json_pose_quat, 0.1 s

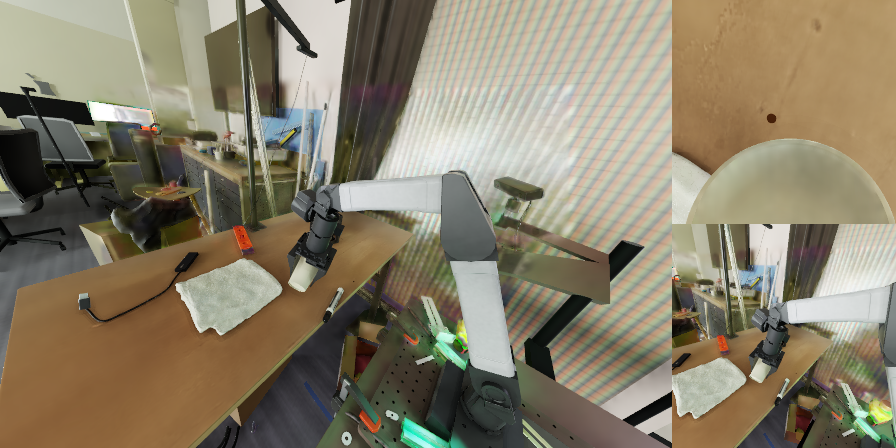R 441 84 74, 26 2 -97, -87 -43 -24, 58. Camera 139 353 438, 56 -71 -43, -75 -65 12
{"arm": {"position": [0.441, 0.084, 0.074], "rotation": [0.077, -0.840, 0.526, -0.107], "gripper": 0.058}}

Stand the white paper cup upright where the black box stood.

{"arm": {"position": [0.478, 0.068, 0.091], "rotation": [0.075, -0.865, 0.442, -0.227], "gripper": 0.056}}
